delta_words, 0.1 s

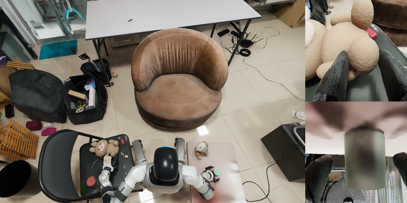R 470 1320 235, 73 64 24, -31 -1 95, 74. L -285 1119 314, 10 40 91, 99 1 -12, 29. Camera 1637, -1 82 57, 100 1 0

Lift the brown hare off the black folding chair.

R left 3 up 4 near 1 tipaway 0 open 1 L up 11 away 1 tipaway 0 close 29
